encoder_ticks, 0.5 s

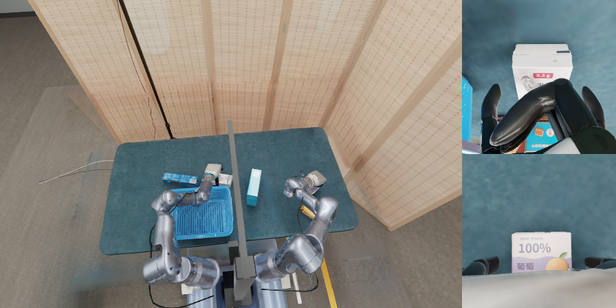R joints 41 -96 49 -62 10 75 -69, 457 -470 40, 29 20 -94, 56 -83 0, 91, tips -25 76 134, -33 152 135, -35 78 86, -46 79 69, -62 78 62. L joints -78 -100 -12 -61 6 38 45, 528 46 45, -12 -48 -87, 97 -25 1, 99, tips 27 72 135, 37 157 132, 37 79 83, 48 81 66, 63 81 57. Camera -137 18 1277, 56 -3 -83, -7 -100 -1
2511,960,2605,1338,2163,2897,1260,91,-25,76,134,-33,152,135,-35,78,86,-46,79,69,-62,78,62,1159,909,1910,1355,2111,2482,2555,99,27,72,135,37,157,132,37,79,83,48,81,66,63,81,57

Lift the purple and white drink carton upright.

2517,930,2597,1391,2146,2865,1273,92,-25,77,133,-33,152,135,-35,78,86,-46,79,69,-62,78,62,1170,870,1911,1409,2142,2464,2539,99,27,72,135,37,157,132,37,79,83,48,81,66,63,81,57
